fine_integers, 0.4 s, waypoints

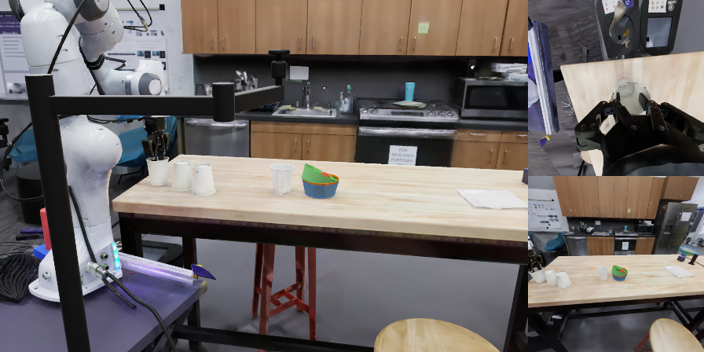R 433 107 79, 0 0 -100, 99 10 0, 46. Camera -766 -809 481, 88 38 -29, 40 -92 0
43312,10730,7934,-21018,-23340,-40,4647

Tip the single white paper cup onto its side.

46173,9213,12115,-19280,-22373,-2044,4718
